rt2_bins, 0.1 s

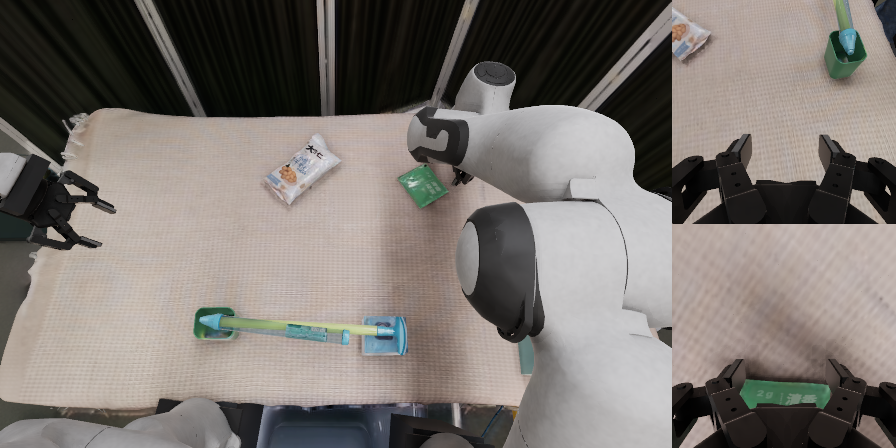R 658 -225 23, 0 -1 -100, -73 -68 1, 72. L 349 459 193, -2 -54 -84, -100 5 0, 60. Camera 146 -15 848, 37 5 -93, 13 -99 0

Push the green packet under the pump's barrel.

0 128 128 128 128 128 128 40 128 128 128 128 128 128 74
